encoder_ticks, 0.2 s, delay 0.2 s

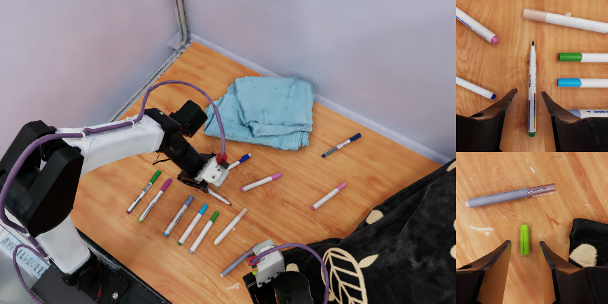R joints 48 83 33 4 -8 -9, 208 -45 41, 34 61 -72, 87 -49 -1, 32. L joints -5 107 66 -42 44 82, 329 180 44, 0 -70 -71, -100 0 0, 30. Camera 148 2 772, 36 24 -90, 54 -84 -1
2590,2992,2424,2088,1953,1943,32,1989,3267,2796,1568,2548,2984,30

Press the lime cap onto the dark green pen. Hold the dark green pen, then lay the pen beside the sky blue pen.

2591,3040,2384,2173,1950,1939,32,1987,3292,2752,1634,2548,2986,30
